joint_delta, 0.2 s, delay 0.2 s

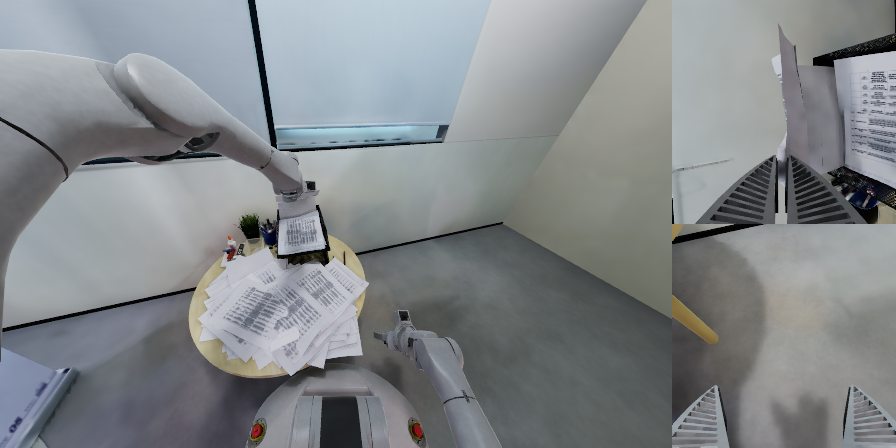R joints -67 1 1 -102 0 -55 0, 425 -227 -89, 49 0 -87, -2 -100 -1, 119. L joints -63 10 150 -72 -81 34 17, 847 219 365, 84 19 -51, -50 -11 -86, 8. Base. Camera 47 24 757, 82 -2 -58, -1 -100 2

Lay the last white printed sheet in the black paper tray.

L498511496459485506533497 B500500500
